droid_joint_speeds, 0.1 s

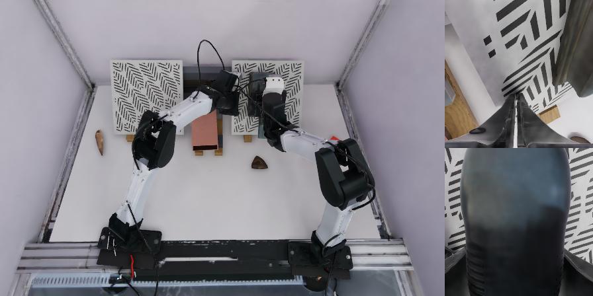R joints 28 106 65 26 22 6, 498 -110 173, 97 9 -23, 9 -100 0, 66. L joints -31 135 115 -28 4 -21, 504 -13 89, 55 -40 -73, -27 -92 29, 0. Camera -173 -6 928, 51 4 -86, 8 -100 0

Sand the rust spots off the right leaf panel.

[-0.02, 0.03, 0.09, -0.06, -0.04, -0.01, 0.69, 0.00, -0.02, -0.04, 0.03, 0.00, 0.00, 1.00]
